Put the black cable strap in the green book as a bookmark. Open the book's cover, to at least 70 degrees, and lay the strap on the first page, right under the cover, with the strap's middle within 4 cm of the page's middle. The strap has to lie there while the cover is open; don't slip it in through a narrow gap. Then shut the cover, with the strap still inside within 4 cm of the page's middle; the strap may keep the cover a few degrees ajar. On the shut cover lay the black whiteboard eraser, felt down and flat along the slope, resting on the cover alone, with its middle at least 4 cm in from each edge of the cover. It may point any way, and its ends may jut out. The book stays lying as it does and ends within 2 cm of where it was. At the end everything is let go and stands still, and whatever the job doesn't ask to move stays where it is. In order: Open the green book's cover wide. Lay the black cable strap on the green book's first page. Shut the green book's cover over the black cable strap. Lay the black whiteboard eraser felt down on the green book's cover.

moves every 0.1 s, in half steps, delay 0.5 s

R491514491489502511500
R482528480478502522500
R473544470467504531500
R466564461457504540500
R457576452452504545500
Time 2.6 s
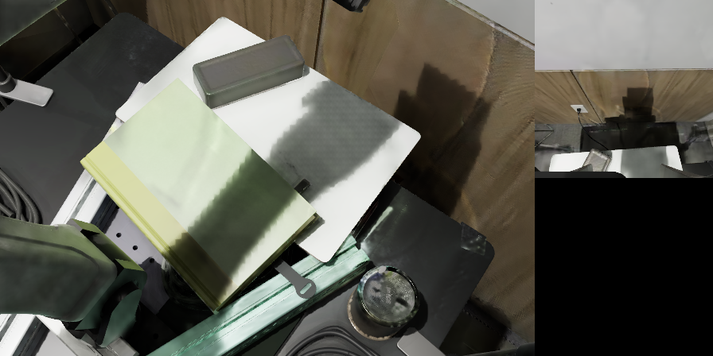C563 R516591348549567556575501434073

R455574446452506545500
R451570444452506545500
R453564444452506545500
R453560446452506545500
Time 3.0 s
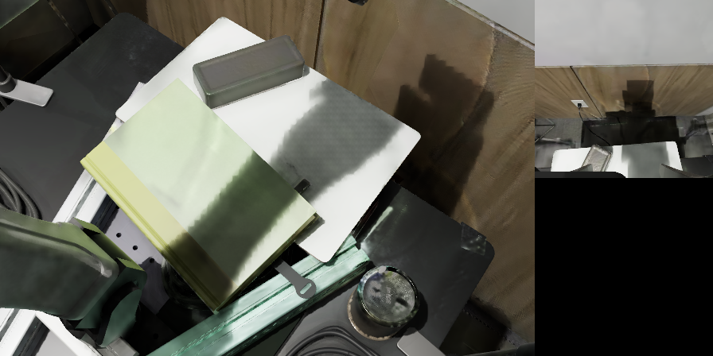C563 R515591347545572552575501434073

R453558446452506545500
R453556446454506544500
R453554446454506542500
R455548448457506540500
